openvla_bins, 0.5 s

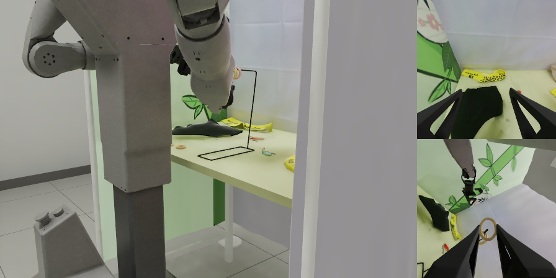R 8 -224 1184, -9 -53 84, 38 -80 -46, 31. L -18 -288 1593, 75 26 61, 60 13 -79, 89. Camera 338, -1 -98 -22

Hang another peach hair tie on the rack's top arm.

151 130 151 128 128 128 89 128 128 128 128 128 128 253
